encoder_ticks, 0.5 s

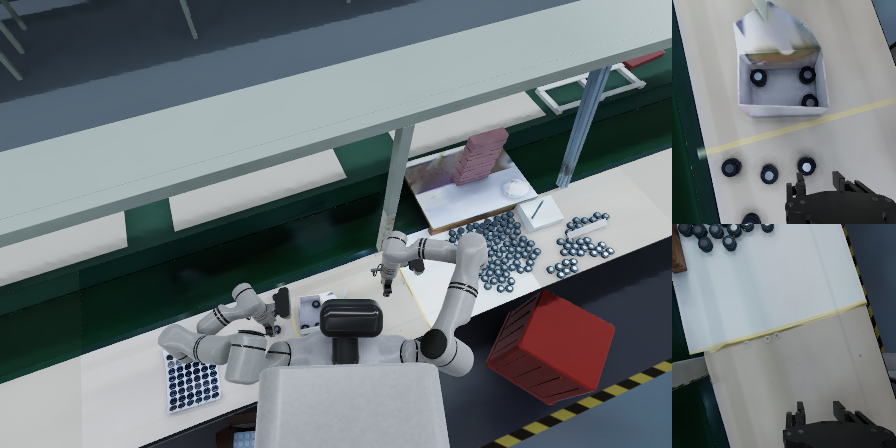R joints 78 68 -153 -96 -84 -70 -26, 296 -144 137, 0 1 -100, -100 -9 0, 42. L joints -11 -78 114 128 122 94 -149, 180 254 75, 2 -7 -100, -99 -11 -1, 42. Camera -190 3 1409, 51 2 -86, -1 -100 -2
2933,2827,308,954,1087,1247,1753,42,1925,1163,3345,3502,3438,3120,349,42

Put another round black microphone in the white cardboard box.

2933,2827,308,954,1087,1247,1753,43,2221,1295,3275,3429,3385,2892,655,43
